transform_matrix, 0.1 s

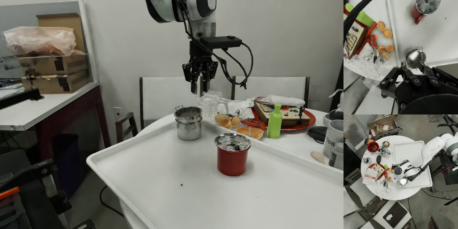R 716 142 172, -6 -1 -100, -98 16 6, 44. Camera 158 -363 403, 59 70 -39, 75 -66 -6
matrix: -0.163 -0.984 -0.065 0.716 -0.986 0.164 -0.009 0.142 0.019 0.063 -0.998 0.172; gripper: 0.044

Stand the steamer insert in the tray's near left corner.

matrix: -0.182 -0.980 -0.077 0.721 -0.982 0.184 -0.032 0.150 0.045 0.070 -0.997 0.162
